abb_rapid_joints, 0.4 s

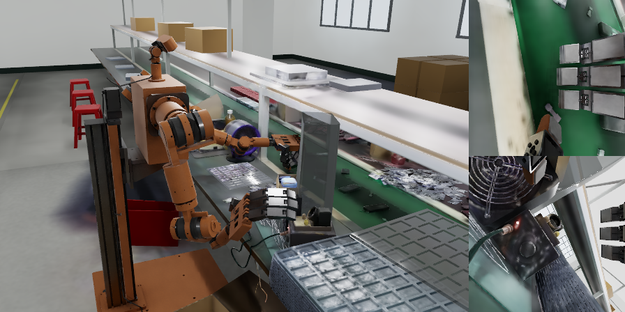R joints 101 -81 -141 -57 -114 130 150, 328 -435 143, 94 -1 -33, 0 100 -2, 114, tips -129 -30 147, -226 -162 111, -205 -195 107, -177 -221 95. L joints -132 -86 -48 36 -78 19 -124, 740 199 21, -18 9 -98, 77 64 -8, 28, tips -132 65 124, -123 95 120, -100 122 122, -77 148 111. Camera -330 -1656 860, 35 87 -34, 93 -37 0
T_ROB_R: MoveAbsJ [100.5,-80.6,-140.7,-57.0,-114.4,129.6,150.0], vmax, fine, tool0;
T_ROB_R: g_MoveTo 114.0;
T_ROB_R: Set_thumb [-128.7,-30.0,147.3];
T_ROB_R: Set_index [-226.5,-162.4,111.2];
T_ROB_R: Set_middle [-204.6,-195.4,107.3];
T_ROB_R: Set_ring [-176.7,-221.4,94.7];
T_ROB_L: MoveAbsJ [-132.2,-86.2,-47.6,35.9,-78.0,19.1,-123.8], vmax, fine, tool0;
T_ROB_L: g_MoveTo 27.9;
T_ROB_L: Set_thumb [-132.3,65.0,124.0];
T_ROB_L: Set_index [-123.3,95.4,120.0];
T_ROB_L: Set_middle [-99.8,122.3,121.7];
T_ROB_L: Set_ring [-77.3,148.0,111.3];

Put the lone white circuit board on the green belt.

T_ROB_R: Set_thumb [-128.9,-29.9,147.3];
T_ROB_R: Set_index [-225.6,-161.9,112.0];
T_ROB_R: Set_middle [-203.9,-195.0,107.9];
T_ROB_R: Set_ring [-176.2,-221.0,95.2];
T_ROB_L: MoveAbsJ [-129.5,-86.1,-51.5,40.8,-83.0,17.8,-115.4], vmax, fine, tool0;
T_ROB_L: g_MoveTo 26.9;
T_ROB_L: Set_index [-122.8,95.0,120.2];
T_ROB_L: Set_middle [-100.0,122.5,121.7];
T_ROB_L: Set_ring [-77.5,148.2,111.3];
